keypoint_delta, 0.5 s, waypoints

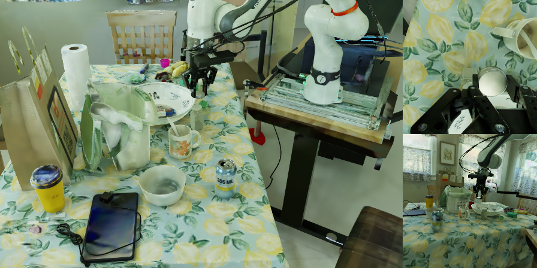R -5 631 1229, -1 100 -2, -87 -2 -49, 42. Camera 830, 0 55 84, 100 -1 0

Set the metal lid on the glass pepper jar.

R490497556468499487538502527
